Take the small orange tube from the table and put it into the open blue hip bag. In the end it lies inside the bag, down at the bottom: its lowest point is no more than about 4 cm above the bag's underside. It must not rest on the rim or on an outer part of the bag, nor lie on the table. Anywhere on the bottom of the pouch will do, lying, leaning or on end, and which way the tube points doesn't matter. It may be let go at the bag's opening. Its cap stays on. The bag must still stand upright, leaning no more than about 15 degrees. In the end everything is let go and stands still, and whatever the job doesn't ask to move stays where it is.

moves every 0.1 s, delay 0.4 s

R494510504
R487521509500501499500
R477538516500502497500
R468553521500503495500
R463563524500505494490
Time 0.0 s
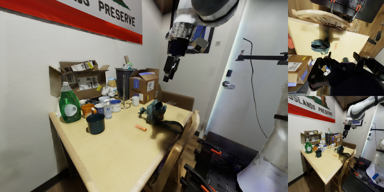C519 R529521361486599508453501412084e627435278

R460568527500505493490
R459568530500505492486
R459568532500505492494
R461569532501506492494
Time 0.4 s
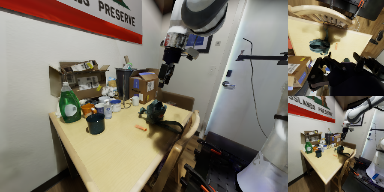C519 R523533364488599508451502413082e617432286

R462570531501506492500
R465572529501506492500
R467573527501505493500
R472569523501504494500
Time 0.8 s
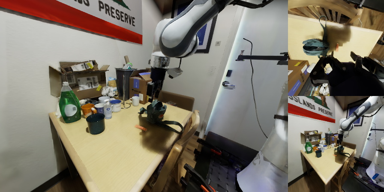C519 R514551370495600508448504415067e599430298

R477565519501504496500
R482554515501503498500
R487543512
R491526510
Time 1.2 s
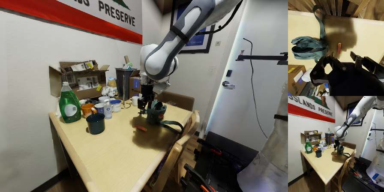C519 R506572376503600508445508417066e580436313

R494511508
R496502508
R497497507
R498497506
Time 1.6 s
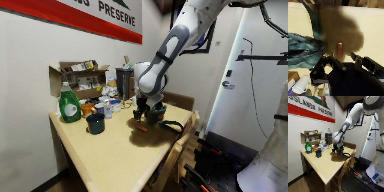C519 R502590378506600507443509418066e567444322

R499498505
R499498504
R499499502
hold
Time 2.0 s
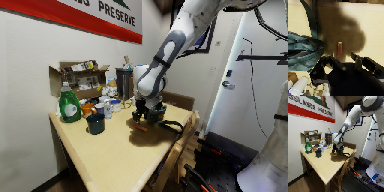C519 R501591379506600507443509418066e566445324

hold
hold
hold
hold
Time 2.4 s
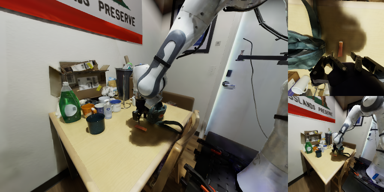C519 R501590380506599508442510419066e565445324

R504508499500500500476
R508515498500500500476
R508523498500501500480
R508528497500501500490
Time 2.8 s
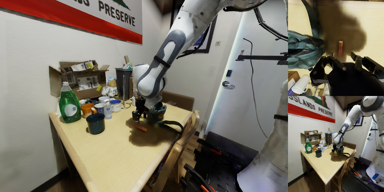C519 R501590380506599509442510419066e565445324

R506528497
R505527497
R503522498
R502519499
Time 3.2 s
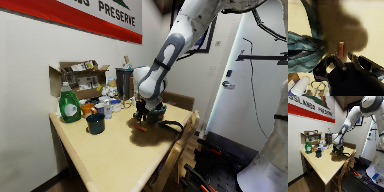C519 R502594381506599509442511419043e564447325

R501514499
R500511500
R500507500
R499504501
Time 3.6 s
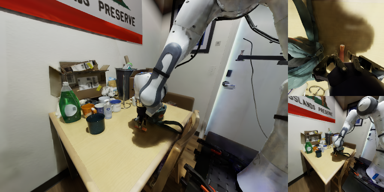C519 R504602380506599509442511419042e560450327

R499502501
R499501501
hold
hold
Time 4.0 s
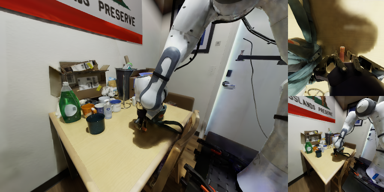C519 R504604380506599509442511419042e559452328

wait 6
R500499500
R500498500
R500498500500500499460
R500498500499500499460
R501498499499500499460
R502498499499500499470
R502499499499500499480
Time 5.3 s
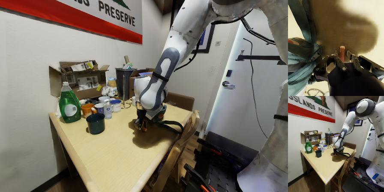C519 R503605380506599509442511419040e559452328

R502499499499500499480
R502499499499500499480
R502499498
R501499498
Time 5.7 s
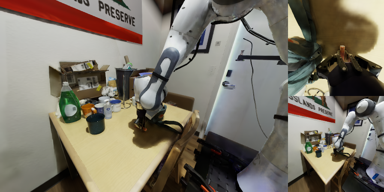C519 R503604380506599509442511419020e559452328

R501499498
R501499498
R501488498
R500478498
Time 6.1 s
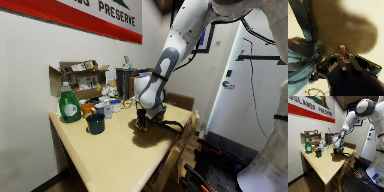C519 R503604380507599509442511419020e559452328

R501459499502505503490
R502443501504510505490
R507440501507518508490
R513444500509525509490
R518452500510529510490
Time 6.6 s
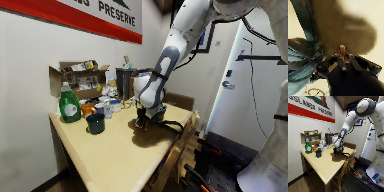C519 R503601381507599509441511420020e561450327

R519458501511530511490
R518462503512530512490
R518464505513530513490
R519465506513530514490
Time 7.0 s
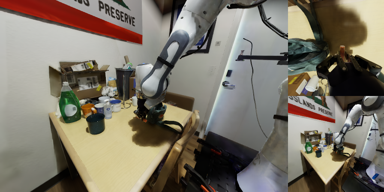C519 R504587384503599514428512432020e567443321

R520466507512530515490
R520468507512530515490
R521469508511529515490
R521471508511529515490
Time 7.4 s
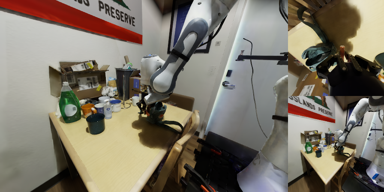C519 R510575388502596528408512463020e576437315

R522473509511529514490
R524475510511530514490
R525477511511530513490
R526480512511529513490
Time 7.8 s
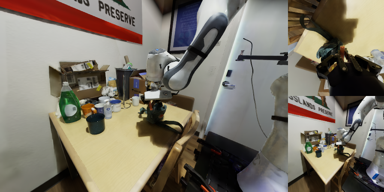C519 R515568393501592539401505491020e583434312

R527482514511529513490
R528486515510527512490
R530490516509525512490
R528495516507518509490
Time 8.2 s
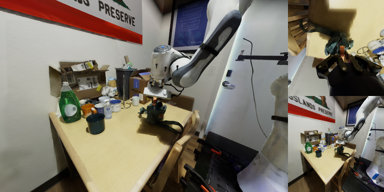C519 R523560399505586551404491525020e589432310

R527500516504512507490
R518501509502506505490
R510502503501502504490
R502502497500500503490
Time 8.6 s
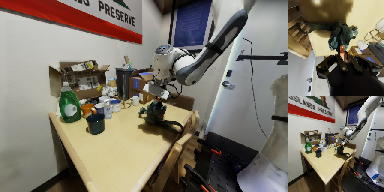C519 R531557405511581557414479546020e592432309

R499502494499499503490
R498502494499498503490
R498503494499498503490
R498502494499498503490
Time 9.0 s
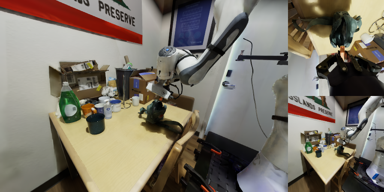C519 R537557409514579559419475553020e593432310

R500501496
R501499498
R501498500
hold
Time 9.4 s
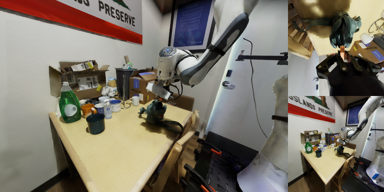C519 R536557408513580559419474552020e593432310

hold
hold
hold
hold
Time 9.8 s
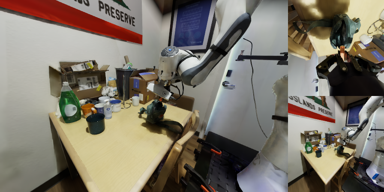C519 R536557408511580559419473552020e594432310

R497508501
R495515501
R494521502
R494526504
R494526506
R493523508
R492518510
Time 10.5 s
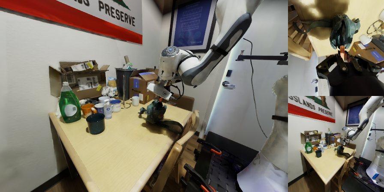C519 R536558408510580559418473551020e593432310

R492515511
R493511511
R494508510
R494505509
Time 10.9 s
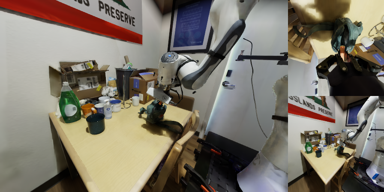C519 R536564406510581558418474551020e589433312

R495504509
R495503509
R495504507
R496503505
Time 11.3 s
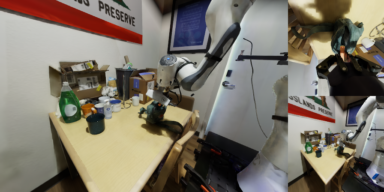C519 R535566407511581558418474551020e586434313

R498502503
hold
hold
R500499498
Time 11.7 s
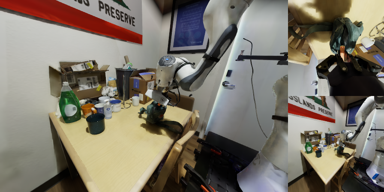C519 R534567409511580559419473552020e585434314

R500499498
R500499498
R500499498
R500499498
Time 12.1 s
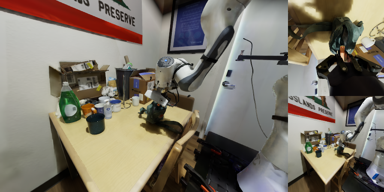C519 R533568409511580559418473551020e583435315

R500499498
R500499498
R501499498
R501499499
R501499499
R501499499
R501499499
R501499499
R501499499
R502499499
R502499499
R502500499500500499514
R502500499500500499511
R501500499500500499511
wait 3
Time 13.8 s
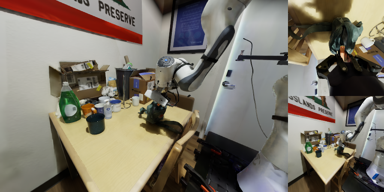C519 R533567409511580559419473552027e584435315

hold
hold
hold
hold
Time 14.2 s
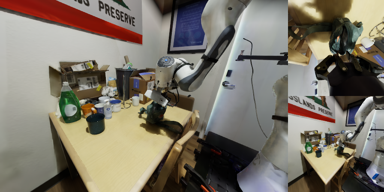C519 R533567409511580559419473551031e584435315

hold
R502490499499500501500
R503479499498500501500
R504468499490499505505
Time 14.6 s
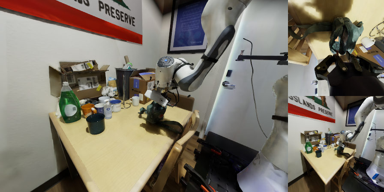C519 R534567409511580559418474552031e585434314

R504463499483498508505
R504468500485497509505
R500470505483496511516
R498475507482496512516
R496482507485496510515
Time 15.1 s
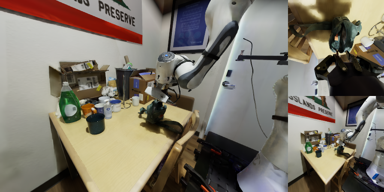C519 R534562409511583555419475553034e588433313

R493483515487496509537
R491484519488497507531
R491489517492498505528
R491493515496499502519
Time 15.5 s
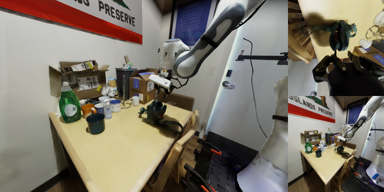C519 R535553410501592539420477556050e596431309

R492499511499500500510
R493502509
R494503509
R495503510
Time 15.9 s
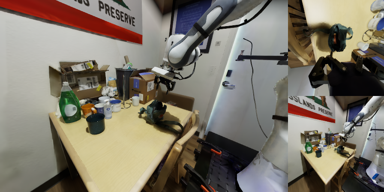C519 R534548412492596528420477556078e598431309

R496502509
R497502508
R498501505
R499500502
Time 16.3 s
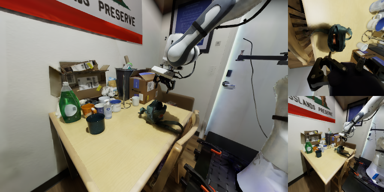C519 R534548413492596527420477556084e598431309

hold
R501499498
R501499498
R501499498
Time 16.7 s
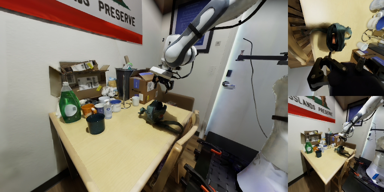C519 R532549415493596527420478556084e595432311

R501499498
R501499498
R501499498
R501499498
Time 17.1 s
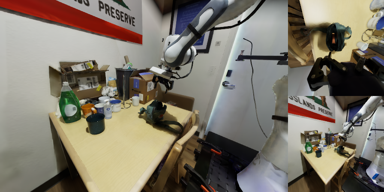C519 R532549415493596527420478556084e594432311

R501499498
R501499498
R501499498
R501499498
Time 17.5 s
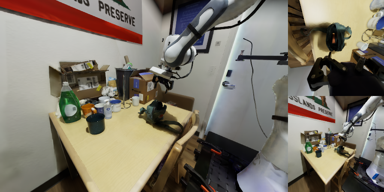C519 R532548415493596527420478556084e595432311

R501500498
R501500498
R501501498
hold
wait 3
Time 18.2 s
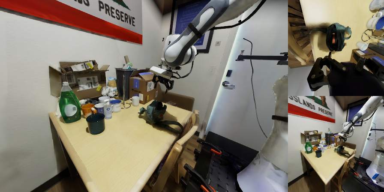C519 R533548415493596527420478556084e595432311

hold
hold
hold
hold
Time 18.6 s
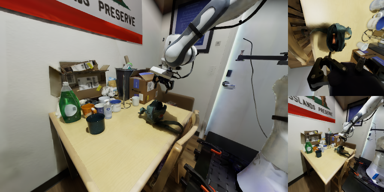C519 R533548414493596527420478556084e595432311

hold
hold
hold
hold
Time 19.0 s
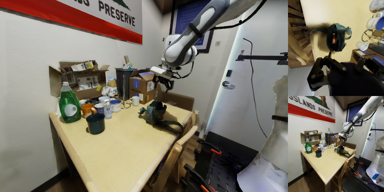C519 R533548414493596527420478556084e595432311

hold
hold
hold
hold
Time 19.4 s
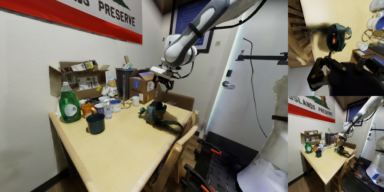C519 R533548414493596527420478556084e595432311

done
